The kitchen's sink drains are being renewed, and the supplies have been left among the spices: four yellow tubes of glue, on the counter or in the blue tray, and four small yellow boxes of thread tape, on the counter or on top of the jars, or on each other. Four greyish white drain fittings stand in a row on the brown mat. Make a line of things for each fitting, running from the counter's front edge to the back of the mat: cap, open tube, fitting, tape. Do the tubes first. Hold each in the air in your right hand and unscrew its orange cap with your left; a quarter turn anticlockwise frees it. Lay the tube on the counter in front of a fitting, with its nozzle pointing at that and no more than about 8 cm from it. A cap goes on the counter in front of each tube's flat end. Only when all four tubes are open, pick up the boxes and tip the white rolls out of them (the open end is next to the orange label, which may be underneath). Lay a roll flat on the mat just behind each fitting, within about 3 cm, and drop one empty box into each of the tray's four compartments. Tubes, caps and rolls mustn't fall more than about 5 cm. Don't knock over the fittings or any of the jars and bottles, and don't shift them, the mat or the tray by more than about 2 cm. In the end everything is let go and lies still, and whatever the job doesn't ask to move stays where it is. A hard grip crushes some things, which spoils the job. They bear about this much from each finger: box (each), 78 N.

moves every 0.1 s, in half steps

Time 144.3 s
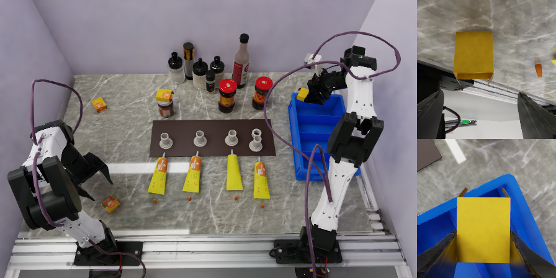C558 R591706427439568539550495587042 L415717339524596484567496574069

R524588530502514522490 L519492467481496488500
R511570514499508517490 L519490467482496490500
R501544513500504512490 L519490467482496490500
R503532512502502511490 L519490467484496489500
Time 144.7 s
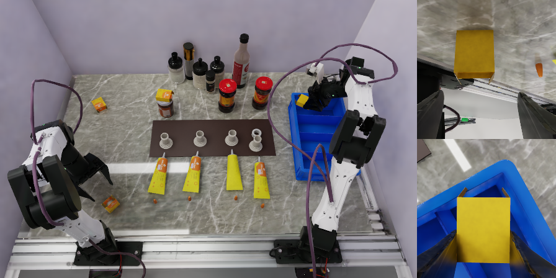C558 R592714427437566541553499585042 L415718338525595483566496575069

R506522513503502508490 L519490469485496491500
R505522511501502509490 L515492474487498491500
R504522510501502509490 L512496481490498495500
R503522508501502509490 L509500487492500495500
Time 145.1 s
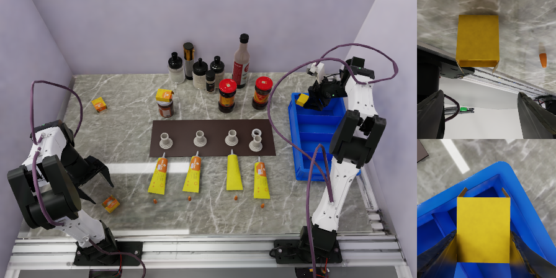C558 R592714428436565542554498584042 L417716335529593478565498576069

R503522508500502507490 L505502492
R502520503499502506490
R499512503
hold
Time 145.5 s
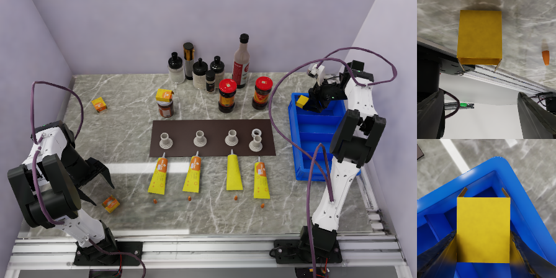C558 R593717429435563542555500584042 L418716334530592476565499576069

R498496501
R500496500
hold
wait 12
R499498498499500498520
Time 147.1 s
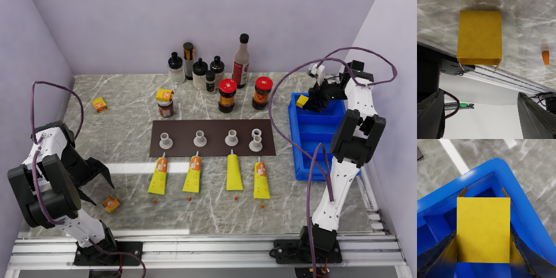C558 R593717429435563543555500584042 L418716334530592476565499576069

R499498498499500498520
R499498498499500498520
hold
hold
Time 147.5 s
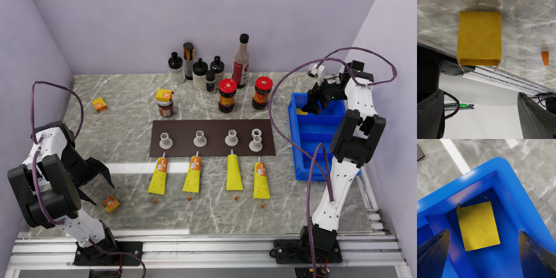C558 R593717429434563542555501584061 L418716334530592476565499576069

hold
hold
R498482494497500499500 L499534510507502503500
R495466489494500502500 L496568519512504504500
R490430473 L500580512509506504500
